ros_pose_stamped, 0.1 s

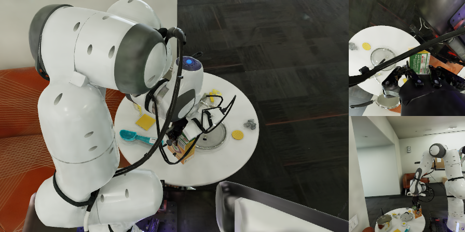R 347 -181 180, -1 4 -100, -60 80 4, 50. Camera -302 -147 1125, 62 -1 -78, -2 -100 0
pose: {position: {x: 0.3470, y: -0.1813, z: 0.1802}, orientation: {x: 0.318, y: -0.948, z: -0.019, w: 0.001}}
gripper: {position: 0.0503}

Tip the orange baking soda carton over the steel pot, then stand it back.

pose: {position: {x: 0.3588, y: -0.1998, z: 0.1455}, orientation: {x: 0.360, y: -0.933, z: 0.003, w: -0.009}}
gripper: {position: 0.0102}
